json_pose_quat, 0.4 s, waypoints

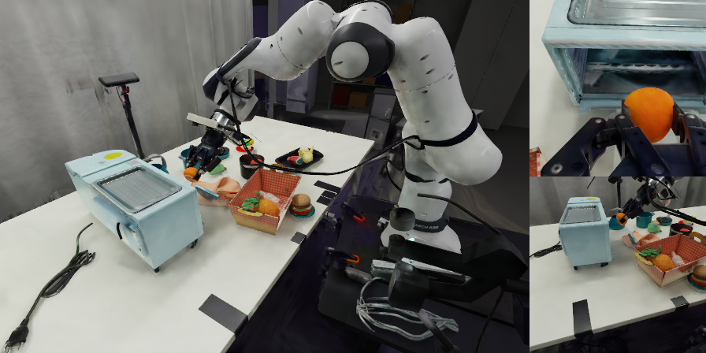R 678 143 173, 19 75 -64, 97 -22 3, 43. Camera 163 689 598, 36 -78 -52, -91 -42 0
{"arm": {"position": [0.678, 0.143, 0.173], "rotation": [0.253, -0.703, -0.569, -0.342], "gripper": 0.043}}

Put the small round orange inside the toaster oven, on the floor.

{"arm": {"position": [0.700, 0.154, 0.160], "rotation": [0.275, -0.700, -0.562, -0.343], "gripper": 0.002}}
